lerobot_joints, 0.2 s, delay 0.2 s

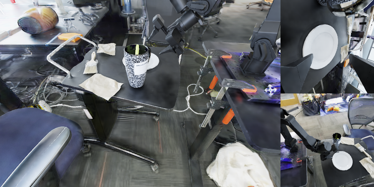R joints -25 98 35 15 -20 -112, 366 -109 103, 72 4 -70, 69 6 72, 79. Camera 304 492 376, 16 -70 -69, -98 -22 1
{"j1.pos": -25.5, "j2.pos": 98.0, "j3.pos": 35.2, "j4.pos": 14.9, "j5.pos": -20.2, "j6.pos": -112.2, "grip.pos": 92}

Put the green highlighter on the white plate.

{"j1.pos": -8.1, "j2.pos": 80.3, "j3.pos": 43.8, "j4.pos": -8.3, "j5.pos": -7.5, "j6.pos": -104.5, "grip.pos": 93}
